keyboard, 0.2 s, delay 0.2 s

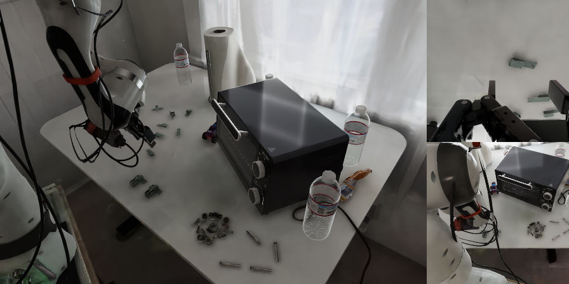R -274 577 756, 19 95 26, -78 -2 63, 67. Camera 647, -5 62 78, 100 9 0

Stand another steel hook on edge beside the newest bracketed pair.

> d3 f8 w24 i3 l2 x1
